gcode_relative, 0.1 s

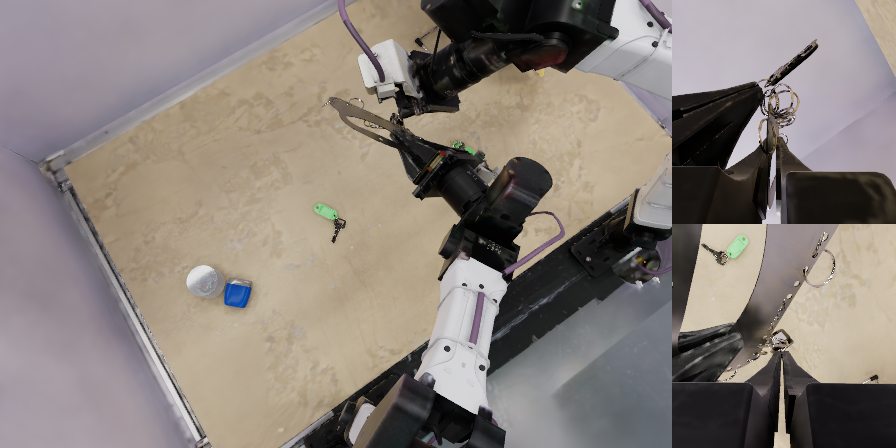R 365 -6 246, 31 53 -79, 94 -32 15, 2. L 332 20 249, 97 -4 -25, -16 68 -72, 4. Camera 159 252 809, 20 -14 -97, -55 -83 0

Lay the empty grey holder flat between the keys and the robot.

T1 G91 G1 X0.0 Y0.0 Z0.0 A0.0 B0.0 C0.0 S0.0
T2 G91 G1 X0.0 Y0.0 Z0.0 A0.0 B0.0 C0.0 S0.0
